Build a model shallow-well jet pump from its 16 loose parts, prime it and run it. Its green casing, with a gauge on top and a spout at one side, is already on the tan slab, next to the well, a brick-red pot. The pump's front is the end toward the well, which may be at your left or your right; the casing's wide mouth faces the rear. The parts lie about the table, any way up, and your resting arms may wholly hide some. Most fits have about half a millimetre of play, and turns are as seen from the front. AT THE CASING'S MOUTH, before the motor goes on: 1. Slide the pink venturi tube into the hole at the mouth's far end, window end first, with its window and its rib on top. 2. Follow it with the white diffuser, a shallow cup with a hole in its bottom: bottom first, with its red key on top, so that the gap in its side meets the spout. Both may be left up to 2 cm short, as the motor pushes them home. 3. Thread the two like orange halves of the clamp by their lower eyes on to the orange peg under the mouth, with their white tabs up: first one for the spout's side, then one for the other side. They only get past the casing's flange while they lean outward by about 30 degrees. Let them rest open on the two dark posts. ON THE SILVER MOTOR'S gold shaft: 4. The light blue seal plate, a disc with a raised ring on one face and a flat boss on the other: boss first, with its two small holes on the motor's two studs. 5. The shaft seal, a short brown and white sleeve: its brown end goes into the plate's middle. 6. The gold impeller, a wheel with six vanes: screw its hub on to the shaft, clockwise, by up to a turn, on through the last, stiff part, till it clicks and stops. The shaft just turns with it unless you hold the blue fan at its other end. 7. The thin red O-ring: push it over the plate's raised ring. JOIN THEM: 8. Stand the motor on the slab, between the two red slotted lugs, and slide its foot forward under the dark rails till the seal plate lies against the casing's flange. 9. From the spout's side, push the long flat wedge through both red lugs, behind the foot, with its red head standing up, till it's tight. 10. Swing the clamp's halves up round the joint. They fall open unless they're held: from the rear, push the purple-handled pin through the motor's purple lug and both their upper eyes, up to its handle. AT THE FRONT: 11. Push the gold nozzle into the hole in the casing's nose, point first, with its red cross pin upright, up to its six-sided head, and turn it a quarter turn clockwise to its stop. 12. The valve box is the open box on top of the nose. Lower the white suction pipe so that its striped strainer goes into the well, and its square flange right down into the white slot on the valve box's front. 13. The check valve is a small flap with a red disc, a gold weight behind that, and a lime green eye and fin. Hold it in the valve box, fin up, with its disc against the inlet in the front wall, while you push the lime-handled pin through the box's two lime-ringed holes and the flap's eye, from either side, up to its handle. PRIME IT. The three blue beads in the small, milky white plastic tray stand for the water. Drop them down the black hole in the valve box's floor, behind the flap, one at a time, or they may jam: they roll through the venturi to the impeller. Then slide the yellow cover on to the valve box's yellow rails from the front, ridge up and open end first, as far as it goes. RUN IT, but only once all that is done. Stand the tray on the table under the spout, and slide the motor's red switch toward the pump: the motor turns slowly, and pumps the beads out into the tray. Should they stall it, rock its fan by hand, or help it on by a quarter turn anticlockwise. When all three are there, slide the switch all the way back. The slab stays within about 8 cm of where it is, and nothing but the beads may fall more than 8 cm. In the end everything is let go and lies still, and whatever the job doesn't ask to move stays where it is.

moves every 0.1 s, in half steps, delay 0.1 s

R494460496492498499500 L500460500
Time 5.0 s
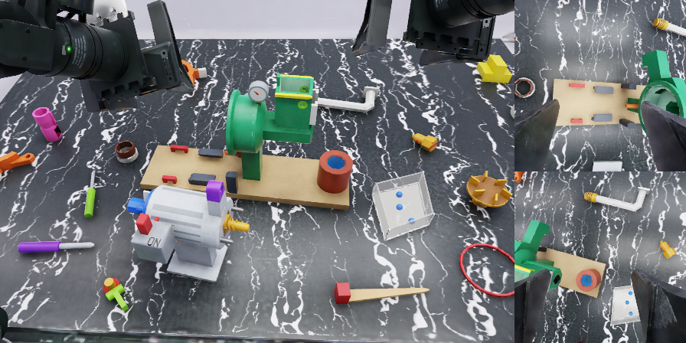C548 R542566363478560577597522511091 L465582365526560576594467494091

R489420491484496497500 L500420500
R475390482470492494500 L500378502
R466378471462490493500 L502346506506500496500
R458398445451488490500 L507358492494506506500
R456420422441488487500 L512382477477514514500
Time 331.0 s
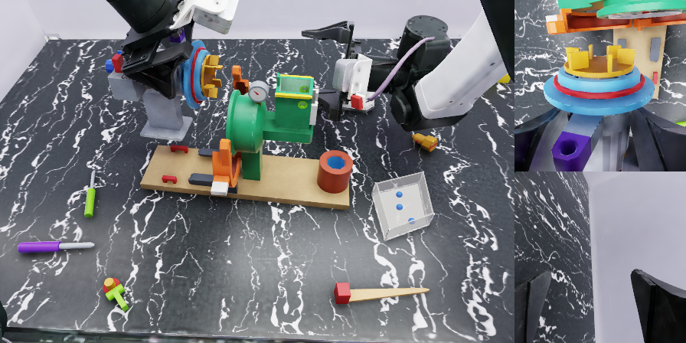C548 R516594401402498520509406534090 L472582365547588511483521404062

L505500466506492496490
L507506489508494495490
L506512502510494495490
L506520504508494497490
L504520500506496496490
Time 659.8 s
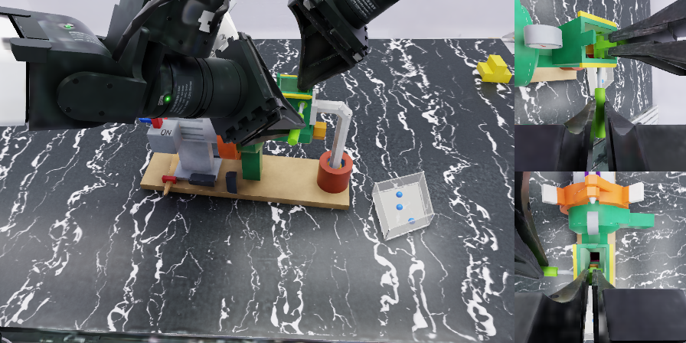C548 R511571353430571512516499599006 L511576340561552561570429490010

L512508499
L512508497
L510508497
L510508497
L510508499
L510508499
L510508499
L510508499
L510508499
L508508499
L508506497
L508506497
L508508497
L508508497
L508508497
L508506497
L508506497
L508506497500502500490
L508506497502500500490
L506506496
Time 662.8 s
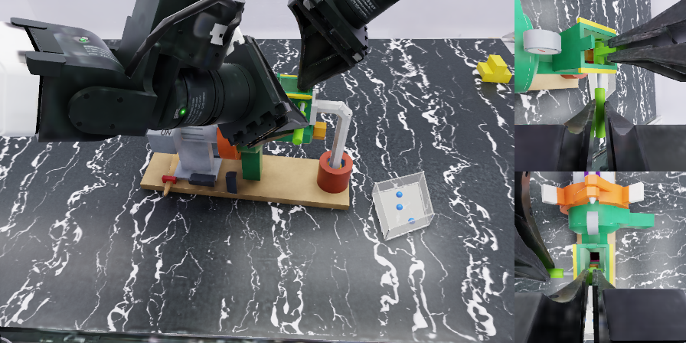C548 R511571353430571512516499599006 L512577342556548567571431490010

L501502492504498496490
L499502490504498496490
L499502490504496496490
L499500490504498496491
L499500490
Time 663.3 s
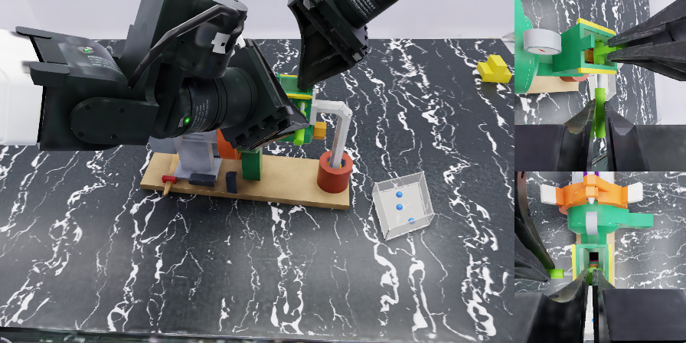C548 R511571353430571512516499599006 L512577342555546570572431489010

L499500490
L499500490
L499500490
L499500490
L497498490
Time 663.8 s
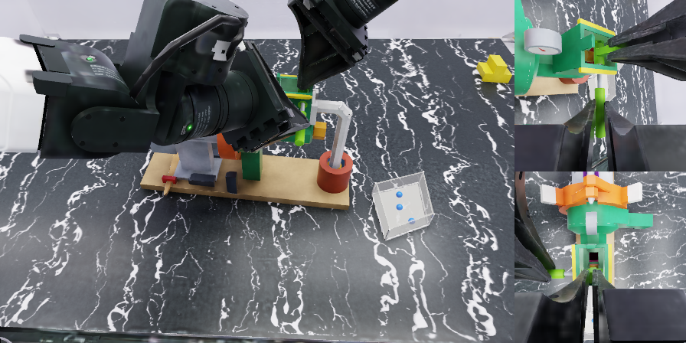C548 R511571354430571512516499599006 L512577342555544571571430489010

L497498490
L497498490
L496498494
L496498494
L496500496
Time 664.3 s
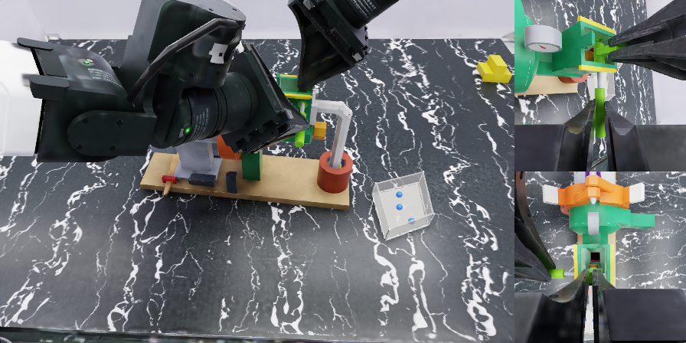C548 R511571353430571512516499599006 L512577341555544571570430489010

hold
R502502504
R500502504
R500502504
R500502504
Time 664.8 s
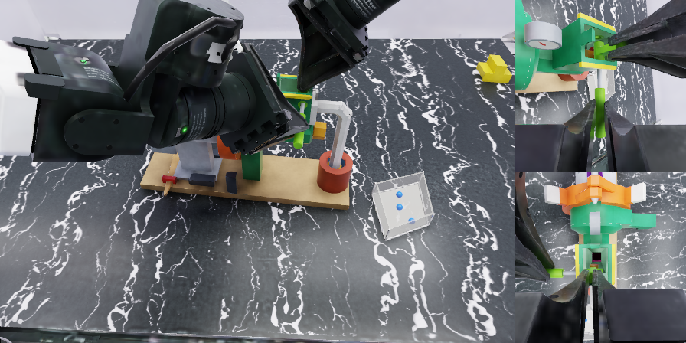C548 R511571353430571511516500599006 L512577341556545570570430489010

R502502504 L497500508
R502502504 L497500512500496500490
L497500514
L499500518
L498500520
L500500522
L502500522
L502498524
L504498526
L504498528
L506500529
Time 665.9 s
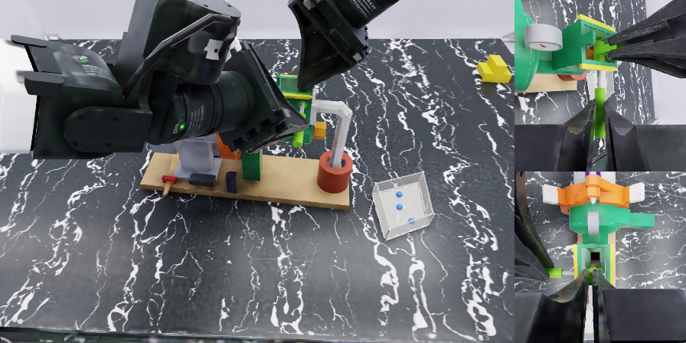C548 R511571353430571512516499599006 L512577341557545569570429489010

L506498531
L507498533
L507498535
L509498537
L509498539
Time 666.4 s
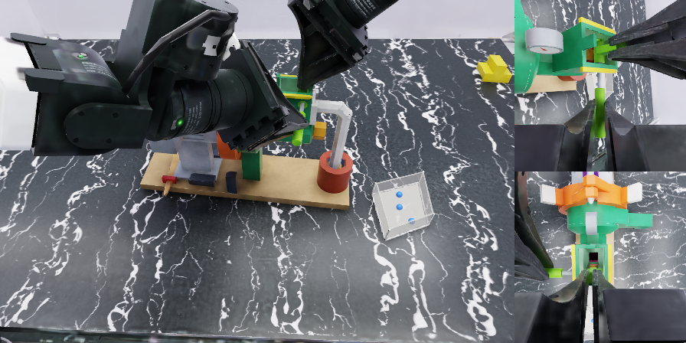C548 R511571354431571513516498599006 L512577342557545568569429489010

R498502494 L509498535
R498502494 L507498533504496502490
R498502494 L508498531504496502491
R500502494 L508498531504496502490
R500500494 L508498531504496502491
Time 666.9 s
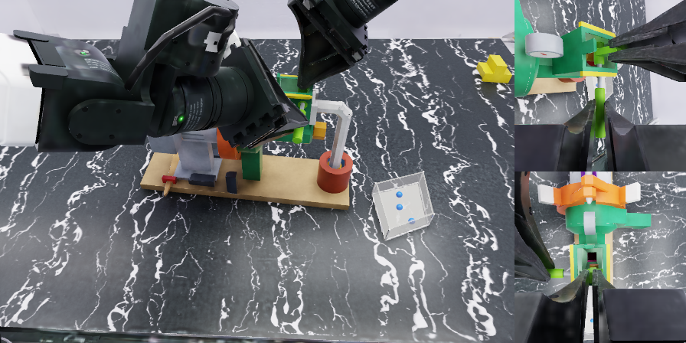C548 R511571354431571513517498599006 L512577343557545568569429489010

R500500494 L506498527504496502491
R498500494 L505498516
R498500494 L503498508
R500500496 L504498504
R500500496
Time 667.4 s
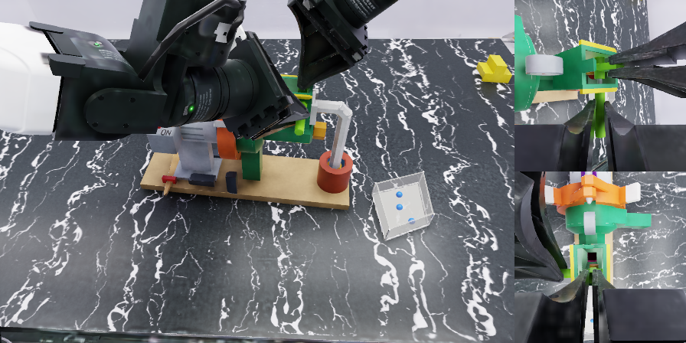C548 R511571354431571513517498599006 L512577346556546569570430489010

R500500496
R498500494
R500500496
R498500494
R498500494 L500498504
R498500494 L500498504
R500500496500498500495 L502498504
R500500496 L502498504
R498500494 L502498504
R498500494 L502498504
R498500496 L502498502
R500500496 L502498502
R500500496 L502498502
R498500496 L502498504
R500500496 L502498504
R500500496 L502498502
R500500496 L502498502
L502498502
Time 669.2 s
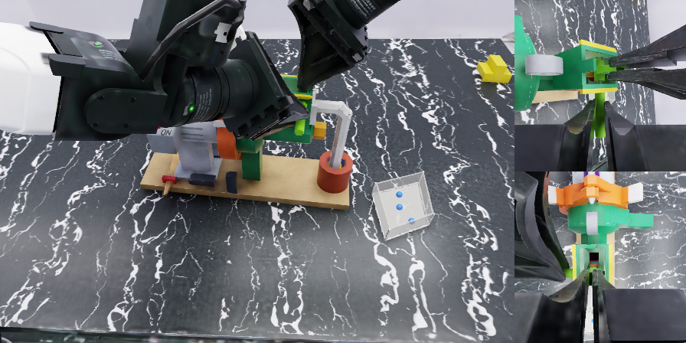C548 R511571353430571512516499599006 L512577346556546569570430489010

L502498504
L502498504
L502498504
L502498504
L502498502500500498515
L502498504500500498515
L502498502500500498514
L494510498
L487490485
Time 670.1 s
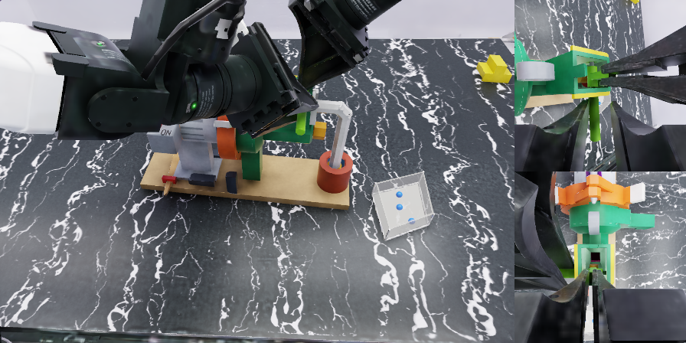C548 R511571353430570512515499599006 L514575347557543570569428488025

L480470472
L465446465498502504500
L449424460
L453434460
L430480468491504513500
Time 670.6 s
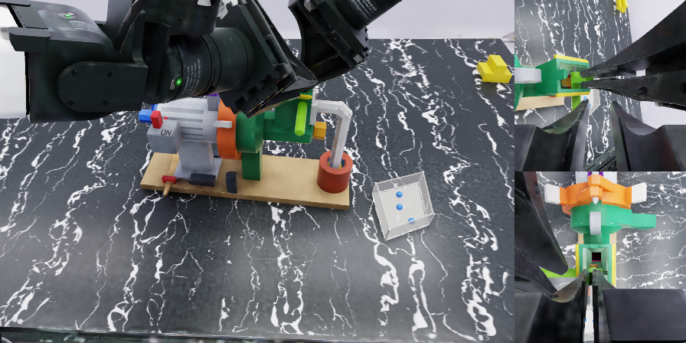C548 R511571353430571511515499599006 L511555346560530574560422482025

L412550477477504532500
L399586484470506544500
L389580485471504542500
L391564481473504538500
L396560476473506534500
